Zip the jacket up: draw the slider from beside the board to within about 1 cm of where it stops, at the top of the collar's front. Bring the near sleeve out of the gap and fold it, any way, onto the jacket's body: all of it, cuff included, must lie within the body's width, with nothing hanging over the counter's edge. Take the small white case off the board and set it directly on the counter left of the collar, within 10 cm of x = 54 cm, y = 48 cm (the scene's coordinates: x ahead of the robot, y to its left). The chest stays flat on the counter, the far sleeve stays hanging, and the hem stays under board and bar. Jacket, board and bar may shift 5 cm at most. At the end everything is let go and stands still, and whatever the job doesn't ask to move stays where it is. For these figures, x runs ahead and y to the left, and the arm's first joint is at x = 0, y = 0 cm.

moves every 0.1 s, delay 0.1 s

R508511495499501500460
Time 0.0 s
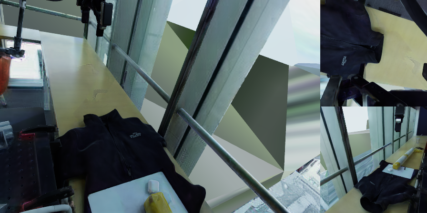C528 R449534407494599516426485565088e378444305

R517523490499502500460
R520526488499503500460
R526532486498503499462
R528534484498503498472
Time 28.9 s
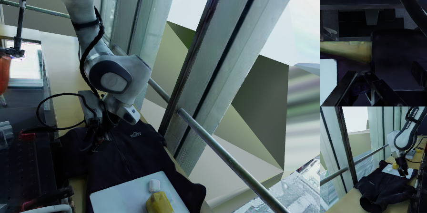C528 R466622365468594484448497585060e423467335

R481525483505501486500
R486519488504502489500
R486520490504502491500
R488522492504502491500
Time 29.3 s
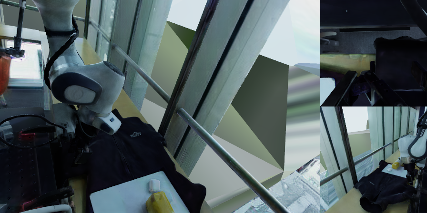C528 R457630358478597488447498585060e422466335

R491527494503502492500
R493533495502502494500
R499537498502502495500
R505537502501502496500
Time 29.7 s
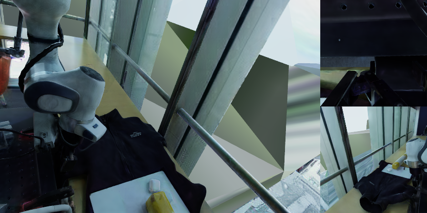C528 R450637354482598490447499585060e424468337

R510531504501502497500
R513527505501501497500
R516524508501501497500
R517521509502501497500
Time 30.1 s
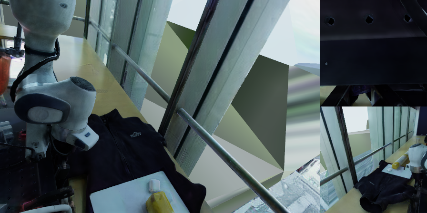C528 R447645352483598490447500585060e428474340

R517520509502502497500
R517517509502502498500
R518517508501502498500
R518516508501501497500
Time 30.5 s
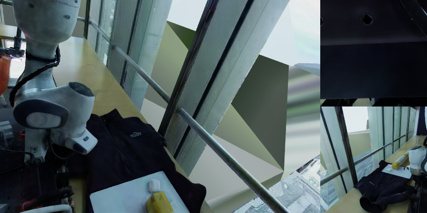C528 R446648352483598490448499585060e430477341

R517517508501501497500
R517516508501501497500
R517513509501501497500
R517510509501501497500
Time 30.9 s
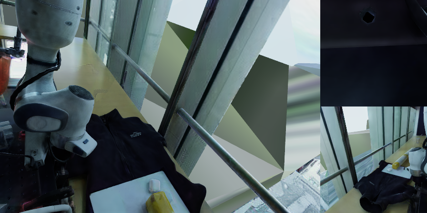C528 R446651352483598490448499585060e432479342

R518508509501501497500
R518507509501501497500
R518507509501501497460
R515507507501501498460
